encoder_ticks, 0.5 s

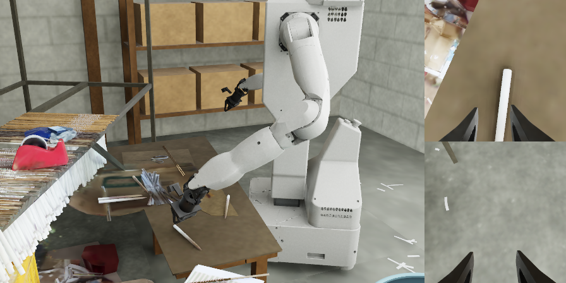R joints 33 -47 -23 82 -59 -34 -4, 363 -755 135, 52 -27 -81, -46 -89 0, 41. L joints -15 61 -16 -78 26 10 36, 426 531 64, 41 -35 -84, -66 -75 -1, 31. Torso joints -538. Base. Camera 120 1944 900, 12 -93 -34, -99 -12 0
2426,1517,1781,2980,1372,1661,2000,41,1883,2740,1864,1166,2345,2166,2458,31,-538,0,0,2048

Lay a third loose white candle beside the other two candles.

2426,1517,1781,2980,1372,1661,2000,42,1859,2766,1856,1194,2329,2096,2493,32,-538,0,0,2048
